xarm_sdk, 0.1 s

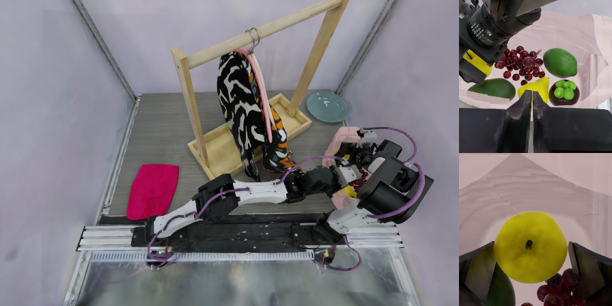R 322 -481 50, 78 7 -62, 2 -100 -8, 86. L 160 -389 150, 22 -96 -16, -97 -22 -1, 0. Camera -113 16 852, 50 2 -87, -1 -100 -2
right.set_servo_cartesian([321.6, -481.0, 50.1, -172.6, -50.9, -4.7])
right.set_gripper_position(846)
left.set_servo_cartesian([160.2, -388.8, 150.5, -178.2, -80.7, -78.9])
left.set_gripper_position(0)

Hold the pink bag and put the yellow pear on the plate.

right.set_servo_cartesian([324.5, -477.8, 47.3, -171.8, -50.7, -5.5])
right.set_gripper_position(850)
left.set_servo_cartesian([157.3, -385.2, 130.2, -179.6, -77.6, -77.5])
